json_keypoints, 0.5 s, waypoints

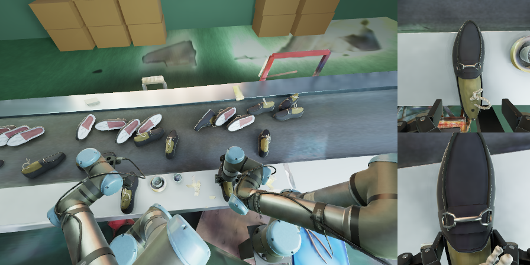R 285 -155 59, 0 0 -100, -9 -100 0, 72. L 276 406 140, 0 0 -100, 0 -100 0, 87. Camera -69 3 978, 63 -2 -78, -8 -100 -3
{"right": {"points": [285.2, -154.9, 179.5, 289.0, -108.9, 59.6, 280.9, -200.4, 59.4]}, "left": {"points": [276.2, 406.4, 260.2, 276.1, 352.1, 140.5, 275.8, 459.5, 140.0]}}

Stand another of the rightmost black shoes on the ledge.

{"right": {"points": [276.0, -155.5, 174.3, 275.6, -129.2, 54.4, 275.8, -181.0, 54.2]}, "left": {"points": [276.4, 406.5, 260.3, 276.3, 352.2, 140.6, 275.8, 459.6, 140.1]}}
